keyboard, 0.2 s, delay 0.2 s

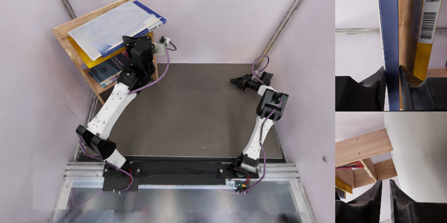R 408 874 707, -75 22 62, 5 96 -28, 11. L -173 451 582, -32 3 95, 6 100 -1, 18. Camera 938, -2 88 48, 100 2 0

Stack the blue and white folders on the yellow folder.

R> a1 r2 L> a14 f2 s11 x18
